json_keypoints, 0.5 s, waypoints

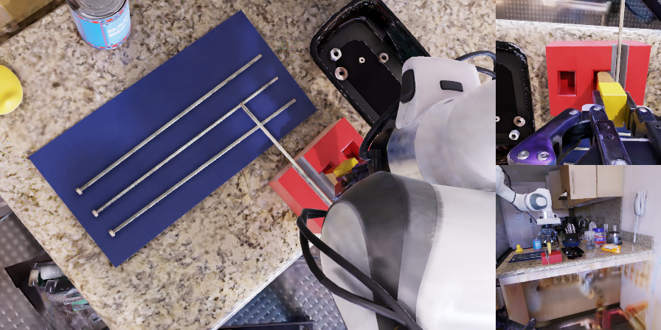R 504 -47 129, -1 1 -100, -66 75 1, 23. Camera 455 200 708, 10 -19 -98, -2 -98 19
{"arm": {"points": [505.4, -48.4, 248.5, 518.5, -63.5, 128.2, 489.8, -30.8, 128.9]}}

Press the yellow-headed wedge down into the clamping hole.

{"arm": {"points": [508.5, -49.3, 204.2, 513.0, -55.1, 84.0, 499.7, -40.1, 84.5]}}
